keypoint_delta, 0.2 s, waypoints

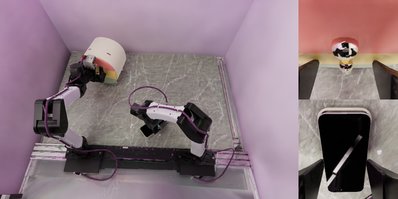R 30 940 331, 31 92 23, 61 -1 -79, 72. L -308 830 629, 28 38 88, 96 -1 -30, 89. Camera 974, 1 88 47, 100 -1 0

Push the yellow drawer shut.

R500500500489499514510499486 L491490461503501501493500502
